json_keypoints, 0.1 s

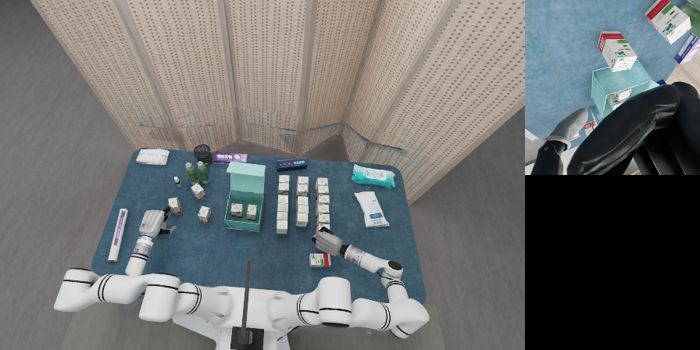R 324 -298 122, 48 -13 -87, 10 99 -10, 59, tips -23 89 130, -31 143 135, -30 88 80, -45 93 66, -61 88 57. L 314 353 212, 40 -59 -70, 90 11 42, 52, tips -4 84 133, 11 132 144, 18 90 83, 33 90 74, 51 91 69. Camera -86 -44 1317, 50 4 -86, 7 -100 0
{"right": {"points": [266.5, -281.9, 225.4, 320.4, -337.3, 125.4, 328.5, -258.9, 117.7], "thumb": [-22.9, 88.6, 130.4], "index": [-31.5, 142.6, 135.5], "middle": [-29.7, 87.6, 79.5], "ring": [-45.5, 92.7, 66.1], "little": [-60.6, 87.8, 57.2]}, "left": {"points": [266.1, 423.6, 296.9, 346.6, 357.2, 227.6, 281.8, 349.3, 197.2], "thumb": [-4.3, 84.1, 133.3], "index": [11.2, 132.3, 144.2], "middle": [18.1, 90.1, 83.3], "ring": [33.0, 89.8, 73.7], "little": [51.2, 90.9, 69.2]}}

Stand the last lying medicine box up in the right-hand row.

{"right": {"points": [297.9, -273.7, 239.0, 333.4, -340.0, 135.9, 335.0, -255.1, 118.3], "thumb": [-22.7, 89.3, 130.0], "index": [-31.5, 141.8, 135.5]}, "left": {"points": [265.9, 423.3, 296.9, 348.5, 357.1, 228.6, 279.6, 348.8, 196.2], "thumb": [-4.5, 84.8, 132.8], "index": [11.2, 132.0, 144.2]}}
